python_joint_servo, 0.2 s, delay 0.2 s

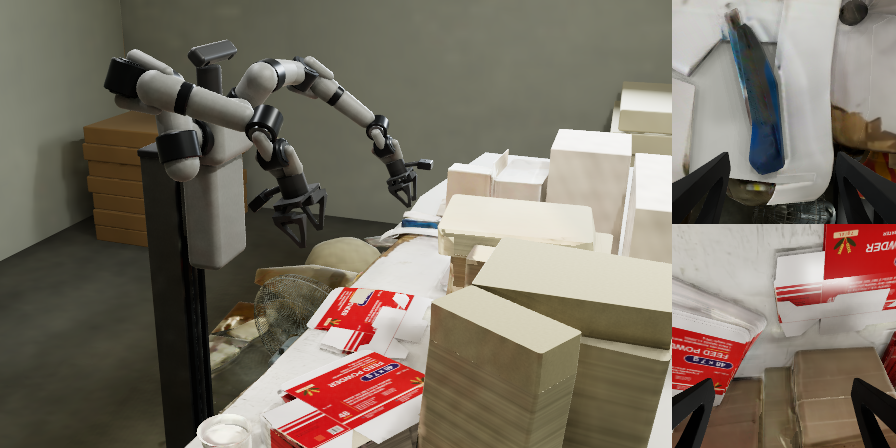R joints -110 72 -104 -103 -47 -50 -24, 354 -263 274, 29 9 -95, 3 99 10, 85. L joints -52 84 -73 -77 80 25 -17, 354 550 94, 42 1 -91, 4 -100 0, 67. Camera 926 -1647 841, -33 88 -34, 94 35 0
right.servo_j([-1.923, 1.261, -1.811, -1.789, -0.813, -0.872, -0.427])
right.gripper.move(0.085)
left.servo_j([-0.907, 1.459, -1.268, -1.350, 1.388, 0.439, -0.297])
left.gripper.move(0.067)

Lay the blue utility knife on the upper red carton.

right.gripper.move(0.086)
left.servo_j([-0.848, 1.383, -1.225, -1.259, 1.423, 0.427, -0.262])
left.gripper.move(0.068)
